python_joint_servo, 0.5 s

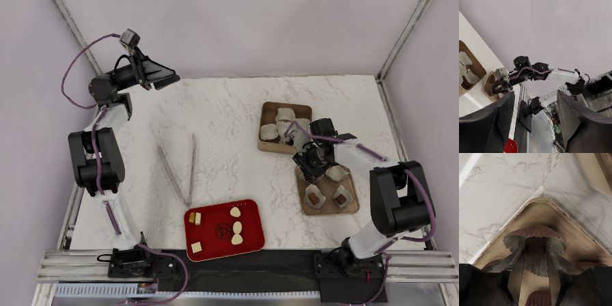R joints 13 93 53 -33 -10 -30, 290 -221 33, 24 25 -94, 71 -71 -1, 27. L joints 8 119 88 83 78 -113, 443 194 353, 26 -95 18, -50 3 87, 51. Camera -160 11 969, 49 3 -87, 1 -100 -3
right.servo_j([0.225, 1.618, 0.922, -0.580, -0.170, -0.526])
right.gripper.move(0.027)
left.servo_j([0.136, 2.081, 1.542, 1.456, 1.360, -1.980])
left.gripper.move(0.051)

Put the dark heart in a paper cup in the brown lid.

right.servo_j([0.225, 1.622, 0.940, -0.585, -0.160, -0.521])
right.gripper.move(0.030)
left.gripper.move(0.052)
